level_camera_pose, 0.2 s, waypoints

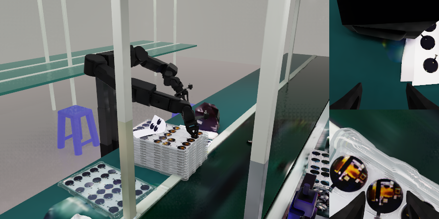R 164 690 1483, 31 95 2, 5 0 -100, 50. L 153 695 2051, 47 86 -21, -40 -1 -91, 56. Camera 861, 0 34 94, 100 0 0
R541672621531595502505500400050 L538674763547586479460499409056

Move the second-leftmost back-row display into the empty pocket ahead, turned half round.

R542673622531595502505500400050 L538674763546586479459499409057
